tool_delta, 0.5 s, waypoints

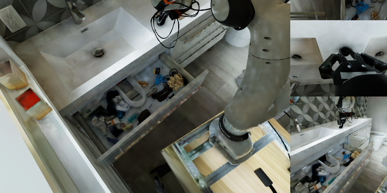R 93 772 874, -14 98 16, -76 0 -65, 40. Camera 789, 0 89 45, 100 0 0

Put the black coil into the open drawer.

R524513439500500500461
